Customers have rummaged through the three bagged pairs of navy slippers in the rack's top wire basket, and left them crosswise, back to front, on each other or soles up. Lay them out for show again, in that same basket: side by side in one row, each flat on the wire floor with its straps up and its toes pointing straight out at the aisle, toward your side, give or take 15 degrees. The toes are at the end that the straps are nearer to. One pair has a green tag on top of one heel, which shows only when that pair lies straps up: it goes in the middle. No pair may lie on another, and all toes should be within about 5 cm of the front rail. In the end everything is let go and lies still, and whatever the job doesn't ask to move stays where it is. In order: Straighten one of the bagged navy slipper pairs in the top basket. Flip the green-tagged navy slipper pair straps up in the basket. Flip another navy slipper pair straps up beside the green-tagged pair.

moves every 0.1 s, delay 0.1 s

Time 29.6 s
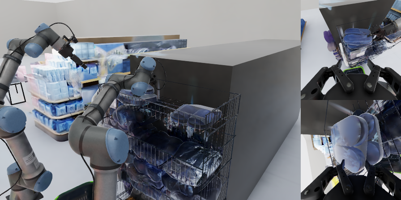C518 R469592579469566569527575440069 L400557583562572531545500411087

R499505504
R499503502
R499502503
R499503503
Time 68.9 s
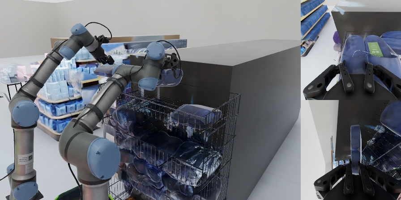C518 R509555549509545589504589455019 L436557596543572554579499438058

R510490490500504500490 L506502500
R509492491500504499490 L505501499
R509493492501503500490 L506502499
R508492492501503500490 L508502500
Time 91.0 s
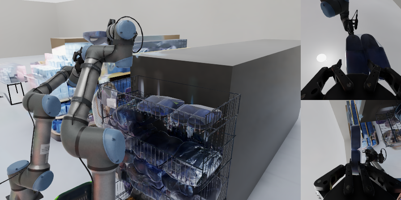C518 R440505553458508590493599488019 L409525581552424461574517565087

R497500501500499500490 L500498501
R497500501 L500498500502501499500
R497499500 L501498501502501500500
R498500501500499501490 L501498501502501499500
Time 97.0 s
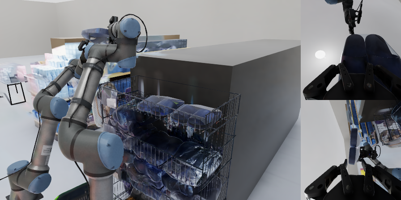C518 R444504542457509590493599487052 L419510576550422461580523556059

R510503493499501493500 L505491506480495509490
R511504493498501492500 L505492507480495508490
R513506495498501492500 L507495507480495507490
R513506494498501491500 L507497508479495506490
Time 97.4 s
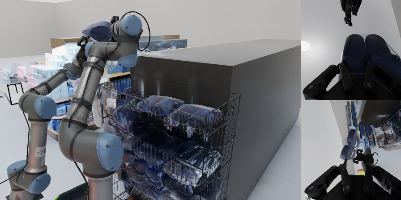C518 R447505539459514590502599486052 L420506578560421485573546551059

R514509495498500491500 L509502509479495505490
R513509494498500490500 L509505510479496504490
R510507496498500493500 L507505507486497502490
R508506496498500494500 L506506506488498501490
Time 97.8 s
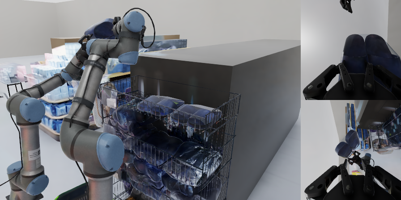C518 R452507537461520590513598484052 L423507581565424509567562541059

R508507496498499495500 L507509507488497501490
R510508496499499494500 L509511508485497501490
R509508496499499495500 L508512508487497500490
R508508496499499495500 L508512508488498500490
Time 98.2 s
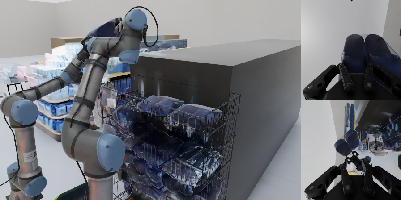C518 R454509535462524589519596482052 L426510583565427521565568534059

R508508495498499495500 L508513508488498500490
R507507496499499496500 L507511506490498500490
R507507497499499496500 L506511506490498500490
R507508497499499496500 L507512507490498500490
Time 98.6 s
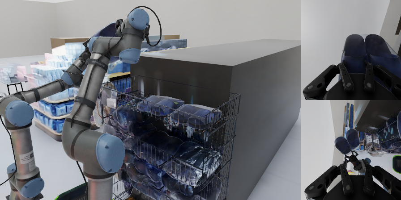C518 R457512533462528588526595481052 L429514586564432535564573524059

R507507495499499496500 L508513508489497500490
R507507496499499496500 L508514507489497500490
R504505498 L505509505493498500490
R504504497499500497500 L505509505493499500490
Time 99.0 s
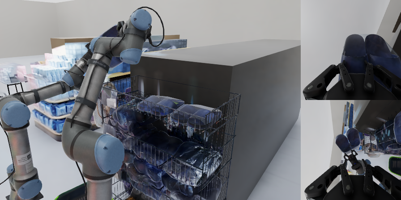C518 R459514531463530588531593481052 L431519589563437545564575517059

R506506498499501497500 L505510506493498500490
R508506496499501495500 L508514508490498501490
R507507496499500495500 L508515507490498501490
R505505496499500496500 L506510505492498501490
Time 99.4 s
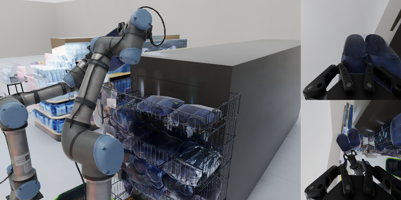C518 R461516530464533587535591480052 L433523591562442553563577510059

R506506497498500497500 L506510505492498501490
R506505497498501496500 L506510506492498501490
R507506496499501495500 L508513507490498501490
R508507497499501495500 L508513507490497501490
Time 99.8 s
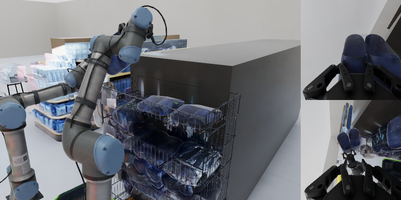C518 R463517528466536587539590478052 L435526592562448559562578504059

R505505497499501496500 L506510506492498501490
R505504497499501496500 L506509505493498501490
R506505498499501496500 L507511506492498501490
R507506496499501495500 L508513507490497501490
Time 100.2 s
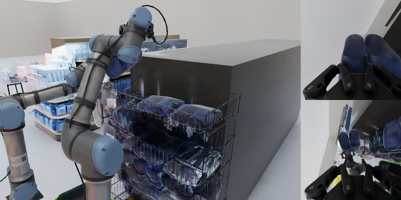C518 R465519527469538587544587477052 L437530595560456566561579498059

R508506496498502494500 L508514508490498502490
R506505497498502496500 L506510505493499501490
R505504497499501496500 L506510505493499501490
R506506498499501496500 L506509506492498501490
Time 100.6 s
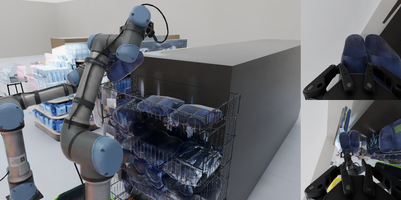C518 R467520525474542587549583475052 L440535597559466573559580489059

R507506496499501494500 L508513508489497502490
R507506495498502494500 L509513508489497502490
R505504497498501496500 L506510505493498501490
R505504497499501496500 L507510506493499501490
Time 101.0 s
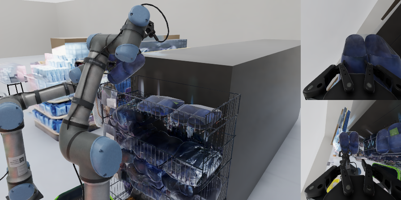C518 R470522524478545587554580473052 L443540599557476578558579482059

R506504497499501496500 L507511507492499501490
R508507496498502495500 L509514508490498501490
R507505495498502495500 L508514508490498501490
R505505497499501496500 L506511506492498501490
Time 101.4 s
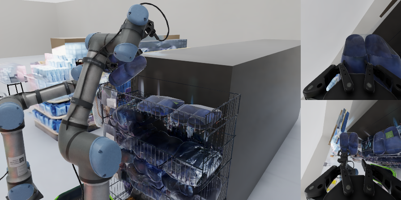C518 R471523523481547586557577471052 L445543601556484581558578475059

R505504497499500496500 L506510507492499500490
R506505497498500496500 L507511507492498500490
R508506495498501495500 L508514508490498500490
R508507496498501495500 L508514508490498501490
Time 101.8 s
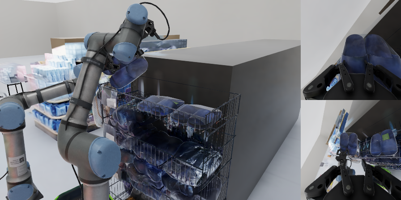C518 R473525521485549586562572469052 L447548604554494584558575467059

R506505497498501496500 L506510506492499500490
R506504497498501496500 L506510506492499500490
R507505497498501495500 L506512506492498499490
R508507496498500494500 L508515507490498499490
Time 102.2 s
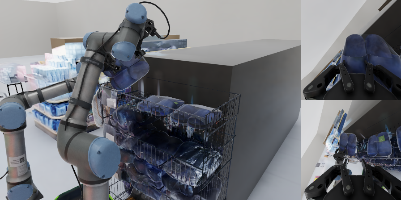C518 R475526520488552585565569467052 L449551606553503585558572461059

R507506495498500494500 L508515507490498499490
R505505496498500496500 L506511506492499500490
R506506497498501496500 L505511506492499500490
R506506496497501496500 L505513506492499499490
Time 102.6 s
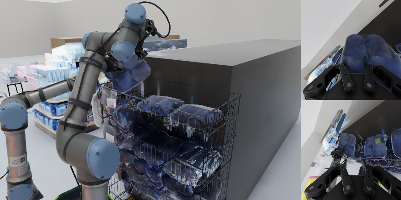C518 R478528518493554584569563465052 L451557608551513585560566454059

R508507496497501495500 L506515507490498498490
R507506495497501494500 L506516507490498498490
R506506498498500495500 L505511505492498499490
R506505497498500495500 L505512504492499499490
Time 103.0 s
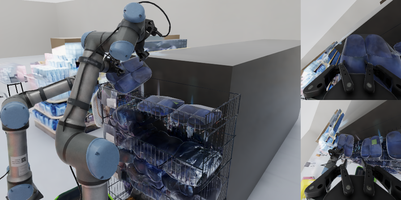C518 R481530516497557582573557462052 L453562610550522584562559448059

R507505496497500496500 L505513504492499498490
R509507495497501495500 L505517504490499498490
R508506495497501494500 L505517505490498498490
R506506497498501495500 L504513504492498499490
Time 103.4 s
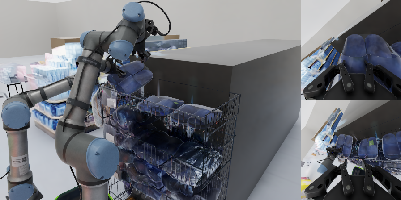C518 R483532514501560580576552460052 L454567611549531582564552443059

R505504497497501495500 L504512503492498498490
R506506497497501495500 L503514502492499498490
R508506496497501494500 L504517503490498497490
R508507496497501494500 L503517503490498498490
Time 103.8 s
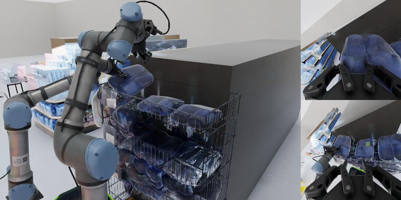C518 R485533513506562578578546458052 L455571612548537580566545439059

R506505496497501496500 L503513503492498498490
R505505497497500496500 L502513503493499498490
R506505497497500495500 L502515502492498498490
R508506497497500494500 L502518502490498499490
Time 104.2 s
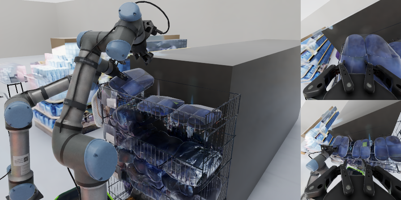C518 R488536511511564576581539456052 L456577612547545576568535436059

R507506496497501494500 L502517501490498498490
R506505497497501496500 L502514502492499498490
R505505497497501496500 L501515502492498499490
R506505497497500496500 L500515502492498499490
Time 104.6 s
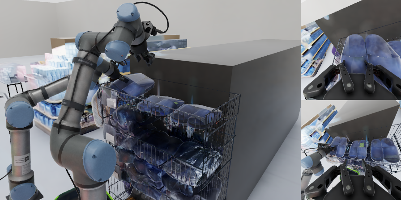C518 R490537510516566574583532454052 L457583613547552571570526434059

R507507497497500495500 L501516502491498499490
R507505496497500495500 L501518502491499499490
R506505497497501495500 L501515501491499499490
R505505497497501495500 L500515501492498499490
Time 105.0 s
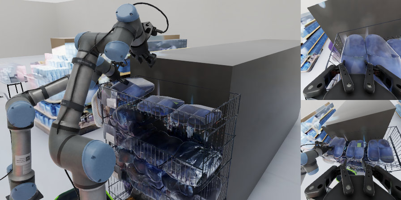C518 R492539508520567571584525452052 L457589613546560566572519433059

R506506497497501496500 L500515501492498499490
R506505496497500496500 L500516502492498500490
R506504497497500496500 L501515502492499500490
R505504497497500496500 L501513502494499500490
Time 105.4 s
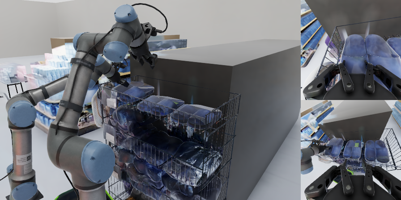C518 R494540507525568569585519451052 L456594613545566561574511433059

R504504498497500496500 L501511501495499499490
R504504498498500497500 L501510501495499500490
R504504498498500497500 L500510501496499500490
R504504498498501497500 L500508502497500500490
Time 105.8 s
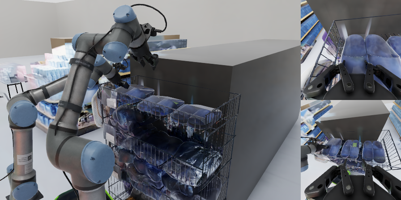C518 R496542506528569567586513450052 L456598613545569557574506433059

R504504498497501497500 L500508501498500500490
R504504498498500497500 L500506501497500500490
R504504498498500497500 L500506500
R504504499499500497500 L500506501498499499490
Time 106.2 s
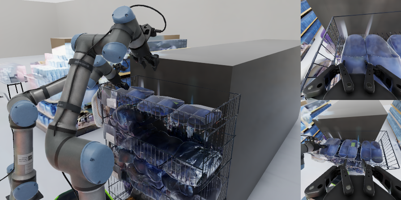C518 R497543505531570565586509449052 L456601613544571554574504433059

R503502499498501498500 L501505501
R503502499 L501505501498499500490
R502502499499500498500 L500503501
R502503500 L500503501
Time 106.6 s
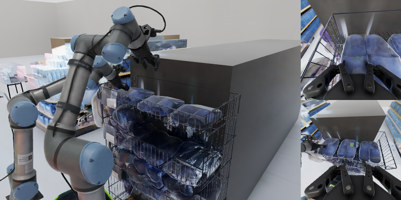C518 R498543504533570564586506449052 L456602613544572554575503434059

R502502499499500498500 L500504501499500499490
R502502499 L501503501
R502502499498500498500 L500503501498500499490
R502503500 L500502501
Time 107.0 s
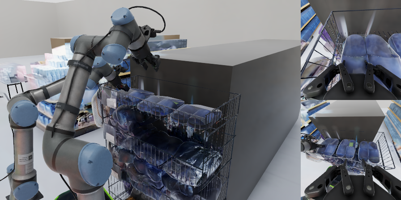C518 R499544504535570563586504449052 L456604613544573552575502434059

R502502500 L500503501
R502502499499500499500 L501502500
R502502500 L501503500499500500490
R502502499499500498500 L500503500
